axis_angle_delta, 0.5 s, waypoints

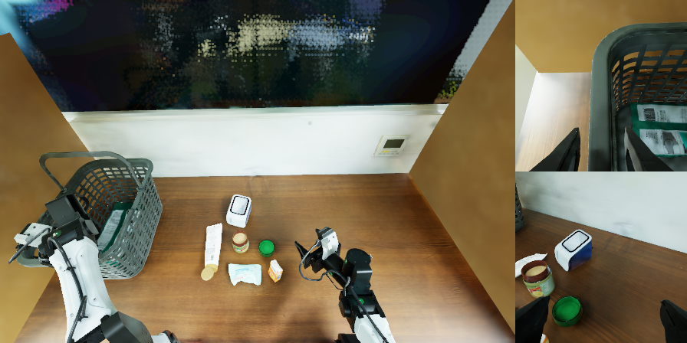R 296 -161 209, 83 51 -22, 52 -85 -1, 79. L 204 552 304, -2 78 -63, 100 2 -1, 35. Camera -48 -7 894, 69 1 -73, 0 -100 -2

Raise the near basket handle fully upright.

right position: 0.0 0.0 0.0; rotation: -0.78 -0.40 0.47 0.1; gripper: 8.1
left position: -0.2 0.2 -1.8; rotation: 0.07 0.66 -0.75 0.6; gripper: 3.3
